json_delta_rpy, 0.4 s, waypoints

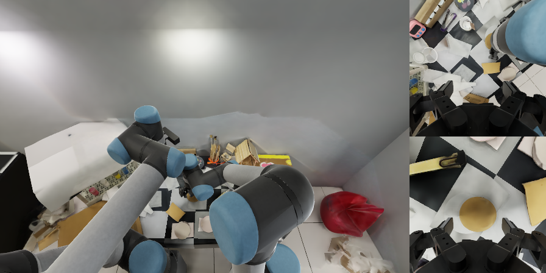R 336 104 43, 0 0 -100, -53 85 0, 85. L 327 219 301, -3 0 -100, -68 -73 3, 85. Camera -102 21 962, 68 2 -74, 2 -100 -1

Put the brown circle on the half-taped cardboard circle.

{"right": {"position": {"x": -0.4, "y": 0.4, "z": -32.6}, "rotation": {"roll": 0.0, "pitch": 0.1, "yaw": 0.0}}, "left": {"position": {"x": 0.0, "y": 0.0, "z": -0.1}}}
